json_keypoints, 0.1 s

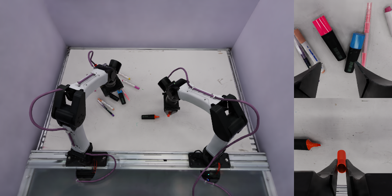R 237 -111 67, 15 3 -99, 1 -100 -3, 15. L 358 200 73, 32 19 -93, 54 -84 1, 59. Camera -157 2 954, 48 1 -88, 1 -100 0
{"right": {"points": [219.3, -115.3, 185.6, 237.3, -93.8, 67.6, 237.7, -128.7, 66.5]}, "left": {"points": [319.8, 177.0, 184.9, 379.2, 166.9, 73.9, 336.2, 233.2, 73.0]}}

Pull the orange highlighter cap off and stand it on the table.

{"right": {"points": [217.4, -114.5, 159.9, 235.3, -105.1, 41.1, 235.3, -125.1, 41.3]}, "left": {"points": [330.8, 184.6, 180.1, 388.6, 186.6, 67.7, 334.3, 244.7, 68.9]}}
